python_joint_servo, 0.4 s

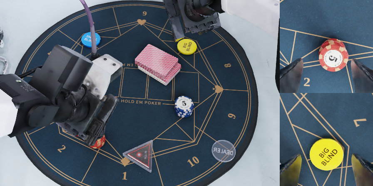R joints 23 137 114 -33 -1 0, 523 -78 49, 52 24 -82, 40 -92 -1, 62. L joints -36 76 39 -19 -1 0, 242 133 68, 47 -33 -82, -58 -82 -1, 58. Camera -127 16 731, 56 2 -83, 4 -100 0
right.servo_j([0.408, 2.387, 1.984, -0.573, -0.010, 0.003])
right.gripper.move(0.062)
left.servo_j([-0.632, 1.320, 0.679, -0.325, -0.021, 0.005])
left.gripper.move(0.058)

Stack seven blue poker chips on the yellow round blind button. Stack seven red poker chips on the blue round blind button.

right.servo_j([0.430, 2.234, 1.964, -0.710, -0.021, -0.006])
right.gripper.move(0.063)
left.servo_j([-0.653, 1.340, 0.677, -0.305, -0.035, -0.012])
